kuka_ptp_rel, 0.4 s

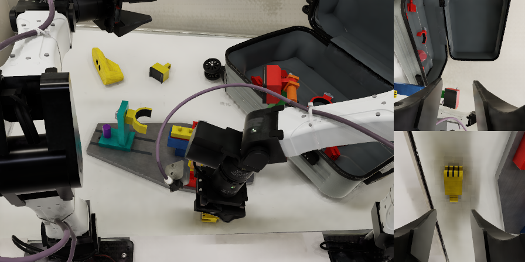R joints 74 105 72 -46 -3 -12, 88 19 48, 1 19 -98, 100 -6 0, 43. L joints 8 80 68 -7 58 -72, 367 192 336, 61 -78 -17, 8 -15 98, 38. Camera -252 190 710, 63 -15 -76, -8 -99 13

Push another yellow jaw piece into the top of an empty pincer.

R: PTP_REL {A1 0.10, A2 1.88, A3 -1.38, A4 2.06, A5 0.09, A6 1.27}
R: GRIP(34.2)
L: GRIP(38.5)
